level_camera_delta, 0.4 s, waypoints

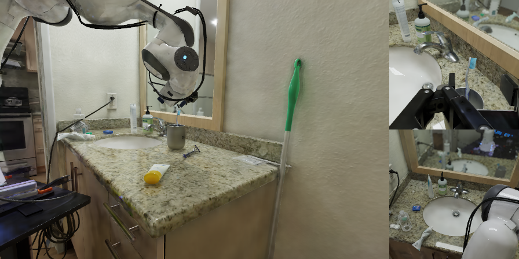R -68 11 854, -13 34 93, 99 -1 14, 61. Camera 228, 0 15 99, 100 -3 0

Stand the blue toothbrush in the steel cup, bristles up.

R499502497499498501499
